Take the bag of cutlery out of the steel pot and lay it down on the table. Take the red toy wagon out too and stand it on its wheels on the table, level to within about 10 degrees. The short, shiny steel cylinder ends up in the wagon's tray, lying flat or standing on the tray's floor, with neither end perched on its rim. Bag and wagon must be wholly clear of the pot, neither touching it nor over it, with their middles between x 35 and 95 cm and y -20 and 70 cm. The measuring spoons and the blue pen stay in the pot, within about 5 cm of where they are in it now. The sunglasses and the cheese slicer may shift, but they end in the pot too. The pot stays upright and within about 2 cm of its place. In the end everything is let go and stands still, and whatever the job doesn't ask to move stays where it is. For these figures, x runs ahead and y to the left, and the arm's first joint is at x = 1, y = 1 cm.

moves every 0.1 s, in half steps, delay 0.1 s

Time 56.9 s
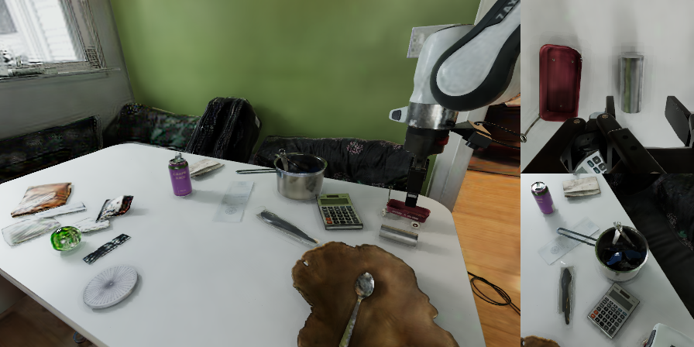C525 R585583377498600493446493416053e632433317

R486492490516498497500
R487490496512498500500
R490490500510498500500
R490490502510498500500
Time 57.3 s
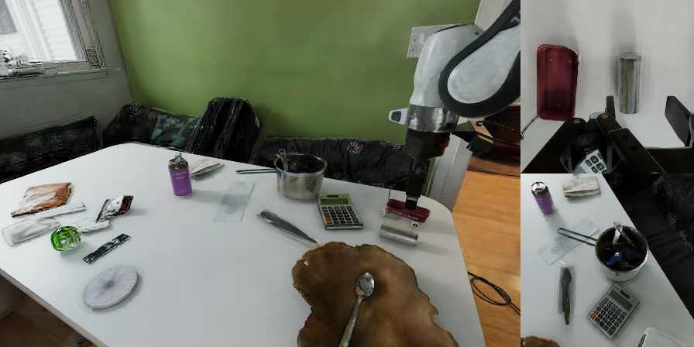C525 R584583376500600496446496416053e632432315

R490492502508498500500
R490492502508498500500
R492494500506498501500
R494494499
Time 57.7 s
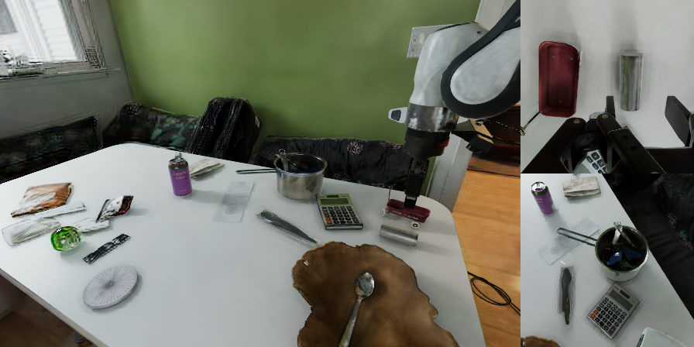C525 R583582376500600498446498416053e632432315

R498496498
hold
hold
hold
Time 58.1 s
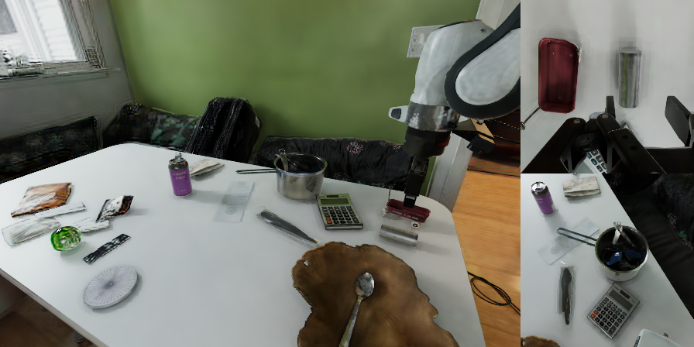C525 R583582376499600500446500416053e632432314

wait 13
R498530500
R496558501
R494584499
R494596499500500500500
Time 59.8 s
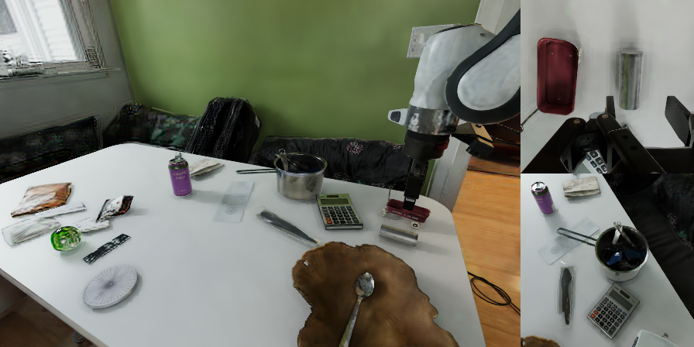C525 R583586376500600501447501415053e631433318

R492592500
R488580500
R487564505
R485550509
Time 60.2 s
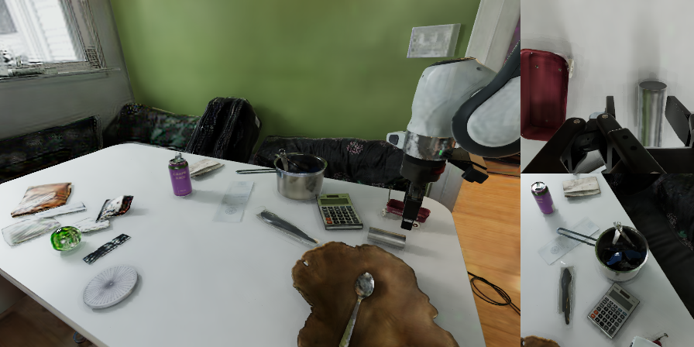C525 R583597375500600500447500415053e627438328

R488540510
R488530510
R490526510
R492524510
